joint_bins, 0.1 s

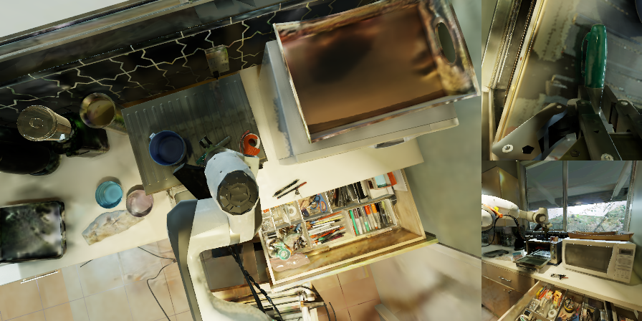R joints -1 34 -1 -61 12 115 57, 811 28 271, 33 19 -93, 82 44 38, 18. Camera 735 -46 917, 5 -1 -100, -17 -98 0

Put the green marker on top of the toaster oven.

128 128 128 128 128 128 128 0
